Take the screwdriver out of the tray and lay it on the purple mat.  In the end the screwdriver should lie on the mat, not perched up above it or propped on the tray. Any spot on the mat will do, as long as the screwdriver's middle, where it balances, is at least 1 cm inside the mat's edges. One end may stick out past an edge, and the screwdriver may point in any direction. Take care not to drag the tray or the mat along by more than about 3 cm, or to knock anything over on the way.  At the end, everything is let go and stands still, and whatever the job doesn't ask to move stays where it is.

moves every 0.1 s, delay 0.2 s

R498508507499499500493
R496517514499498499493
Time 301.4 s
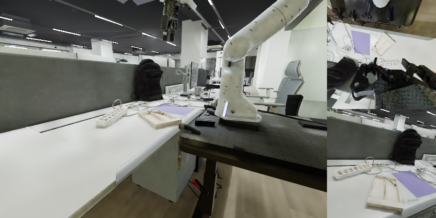C514 R507466446492597522460517410087e631408414

R492531527498496499489
R489542538497494498494
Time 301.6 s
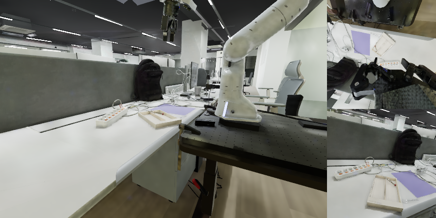C514 R507467447492597522460517410083e631408414

R487553549496492497489
R486561555496491496494
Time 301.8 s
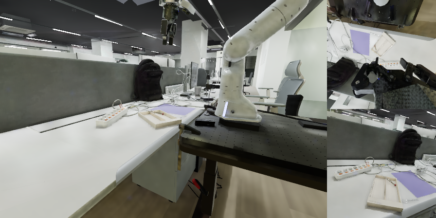C514 R506471449492598520462516409077e629407415

R485566557496490496489
R484568556496490496494
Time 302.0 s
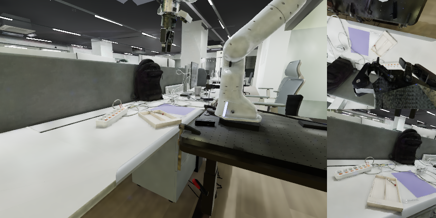C514 R504479456492598518465514407070e626404416

R484570555496490496488
R484570554496490496493
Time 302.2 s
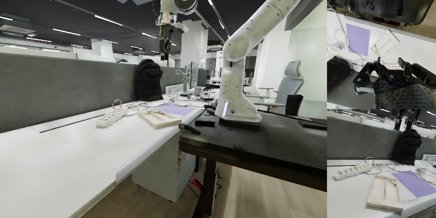C514 R502489464492599515469512406064e619400419

R484572552495490495488
R484573551495490495494
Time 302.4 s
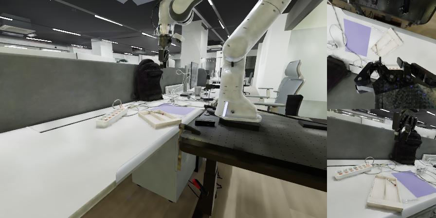C514 R500499472493599512474510404057e611397424

R484576549496490495489
R482576549496489495494
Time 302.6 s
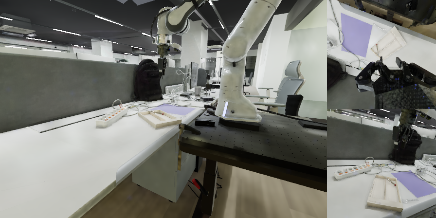C514 R498509478494599509478508403050e601394429

R482579546496489495487
R482581544496489496492
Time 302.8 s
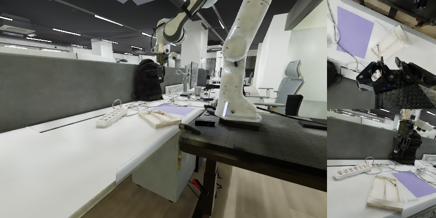C514 R497520484495600506483505402046e590392436

R483577537496491496494
R485572530495492497500
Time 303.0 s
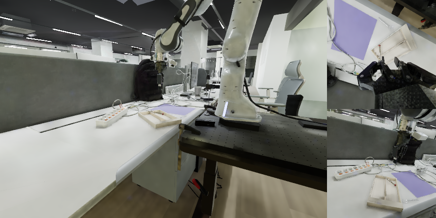C514 R496532490497600504488504401038e578393443

R486560522497495498500
R487550516498497500500
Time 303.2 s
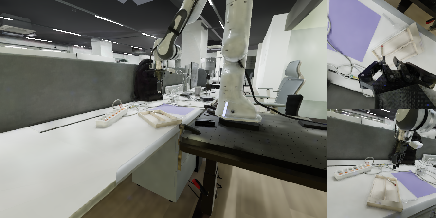C514 R495543495499600502493502400035e566397450

R489536511
R491525507
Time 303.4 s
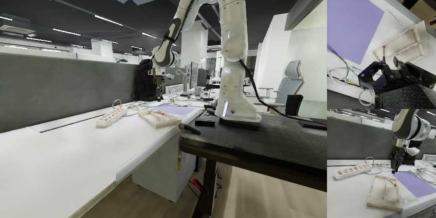C514 R494552497501600501495501400035e558401455

R492513506
R493504505
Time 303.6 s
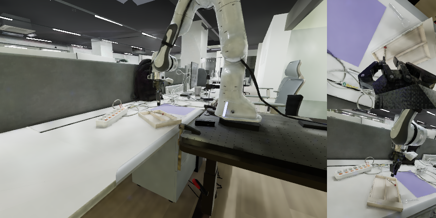C514 R493559498501600501496501400035e553404458

R493500504
R494498503
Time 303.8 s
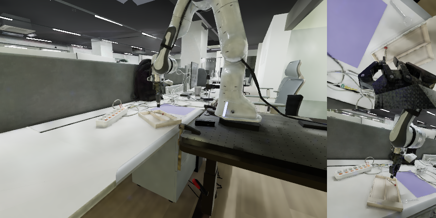C514 R493561499502600501496501400035e551405460

R495498503
R495498503
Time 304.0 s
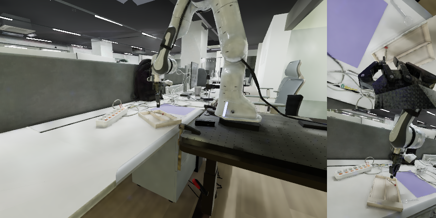C514 R493561499501600501496501400035e550406460

R496498502
R497499501
